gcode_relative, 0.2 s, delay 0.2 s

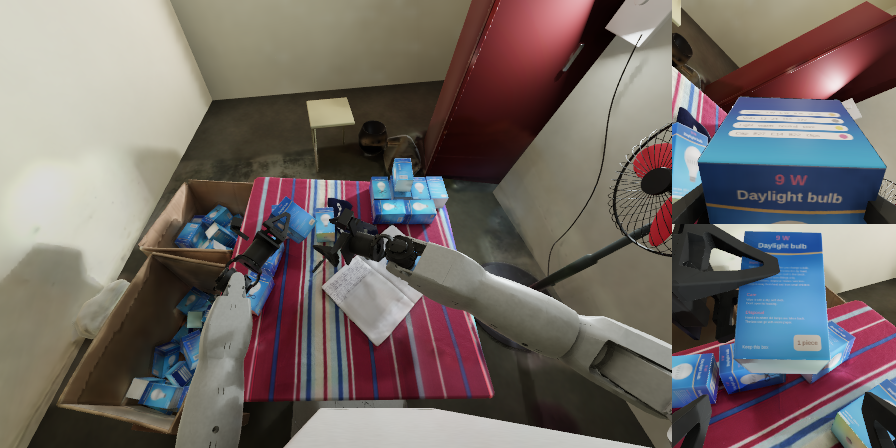R 513 91 237, 44 84 -31, 89 -46 0, 88. L 556 207 238, 88 -47 -1, -20 -40 90, 66. Base. Head 0 57. Camera 160 62 830, 55 0 -84, 0 -100 0

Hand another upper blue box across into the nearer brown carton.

T1 G91 G1 X3.6 Y-7.8 Z3.4 A0.0 B0.5 C-1.8 S88.7
T2 G91 G1 X-12.5 Y12.3 Z-5.8 A1.8 B2.4 C1.2 S63.5
